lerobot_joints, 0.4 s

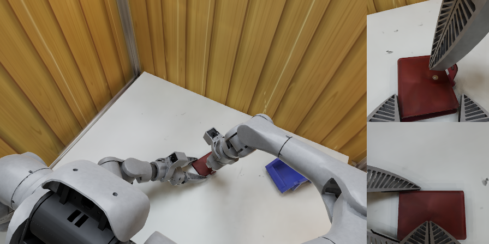R joints 31 -42 -99 -112 92 -61 -14, 434 -23 54, 12 26 -96, 90 -43 0, 0. L joints 74 34 23 -134 -20 45 2, 409 12 17, 63 -47 -61, -60 -80 0, 82. Camera -6 -150 974, 50 29 -81, 50 -87 0
{"right_j1.pos": 31.0, "right_j2.pos": -42.5, "right_j3.pos": -99.3, "right_j4.pos": -112.3, "right_j5.pos": 92.2, "right_j6.pos": -60.7, "right_j7.pos": -14.5, "right_grip.pos": 0, "left_j1.pos": 74.0, "left_j2.pos": 33.7, "left_j3.pos": 22.8, "left_j4.pos": -134.3, "left_j5.pos": -19.7, "left_j6.pos": 44.7, "left_j7.pos": 2.4, "left_grip.pos": 68}

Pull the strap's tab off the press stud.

{"right_j1.pos": 33.9, "right_j2.pos": -47.9, "right_j3.pos": -101.7, "right_j4.pos": -117.5, "right_j5.pos": 92.0, "right_j6.pos": -60.0, "right_j7.pos": -13.7, "right_grip.pos": 0, "left_j1.pos": 73.8, "left_j2.pos": 33.6, "left_j3.pos": 22.8, "left_j4.pos": -134.3, "left_j5.pos": -19.5, "left_j6.pos": 45.2, "left_j7.pos": 2.7, "left_grip.pos": 56}
